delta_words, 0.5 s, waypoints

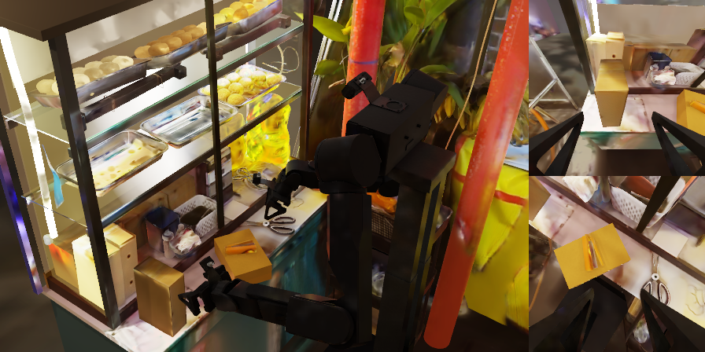R 12 1220 1589, -48 87 2, 5 1 100, 68. L -190 1199 1220, -76 34 56, 59 -1 81, 99. Camera 1355, 0 56 83, 100 0 0

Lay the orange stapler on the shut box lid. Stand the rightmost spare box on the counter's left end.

R right 1 up 5 away 5 tipleft 1 open 2 L up 1 near 1 tipaway 0 open 1
